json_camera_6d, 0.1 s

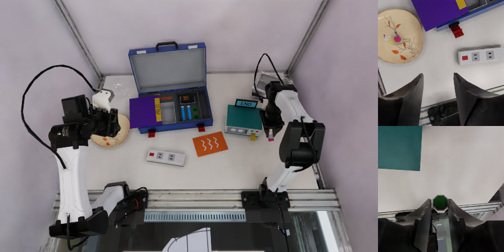R 369 33 951, 15 53 84, 99 -12 -10, 21. L -288 0 788, 20 -24 95, 97 21 -15, 40. Camera 962, -3 -50 -86
{"right": {"position": [0.369, 0.033, 0.951], "rotation": [-0.051, -0.840, 0.540, 0.988, -0.122, -0.096], "gripper": 0.021}, "left": {"position": [-0.288, 0.000, 0.788], "rotation": [0.167, -0.948, -0.272, 0.966, 0.213, -0.147], "gripper": 0.040}}

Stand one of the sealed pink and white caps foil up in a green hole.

{"right": {"position": [0.328, -0.004, 0.939], "rotation": [0.077, -0.929, 0.362, 0.985, 0.014, -0.172], "gripper": 0.000}, "left": {"position": [-0.288, 0.000, 0.788], "rotation": [0.167, -0.948, -0.271, 0.966, 0.212, -0.147], "gripper": 0.040}}
